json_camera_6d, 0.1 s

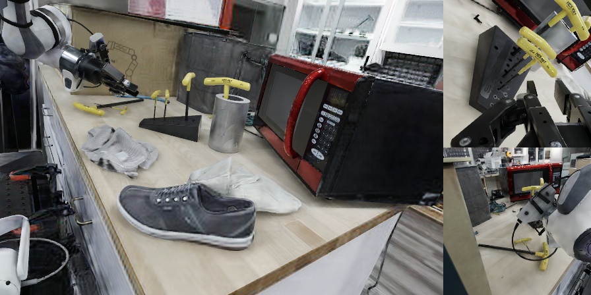R -273 -178 837, 91 42 4, 20 -34 -92, 27. Camera 306, 17 -91 -37
{"arm": {"position": [-0.273, -0.178, 0.837], "rotation": [0.373, -0.842, 0.390, 0.201, -0.337, -0.920], "gripper": 0.027}}

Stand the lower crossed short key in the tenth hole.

{"arm": {"position": [-0.279, -0.181, 0.847], "rotation": [0.550, -0.816, -0.180, -0.055, 0.180, -0.982], "gripper": 0.032}}
